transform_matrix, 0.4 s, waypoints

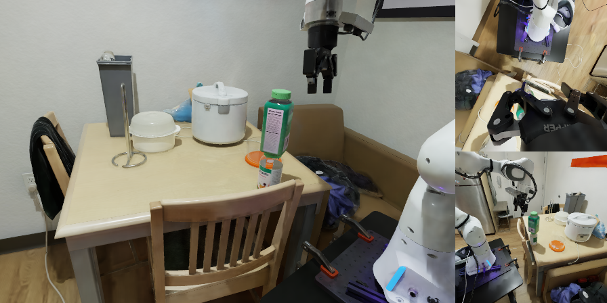R 324 -18 376, -23 10 -97, -11 99 13, 88. Camera -60 645 531, 67 -61 -42, -65 -76 5
matrix: -0.967 -0.107 -0.232 0.324 -0.135 0.985 0.105 -0.018 0.217 0.133 -0.967 0.376; gripper: 0.088

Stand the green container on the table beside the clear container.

matrix: -1.000 0.006 0.003 0.459 0.006 1.000 0.004 -0.028 -0.003 0.004 -1.000 0.402
